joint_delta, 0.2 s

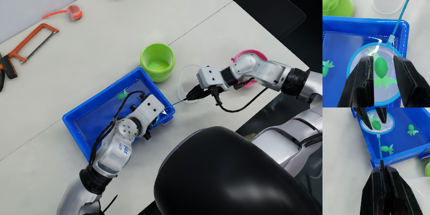R joints 19 -78 -11 -21 49 5 51, 208 -169 153, 33 75 -57, 92 -40 1, 4. L joints -67 33 -52 -23 -35 65 -25, 251 -59 123, 16 -64 -75, -99 -5 -16, 25. Camera 96 39 726, 24 -21 -95, -66 -75 0

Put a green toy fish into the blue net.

R500500500500500500500496 L496497498502499504501499
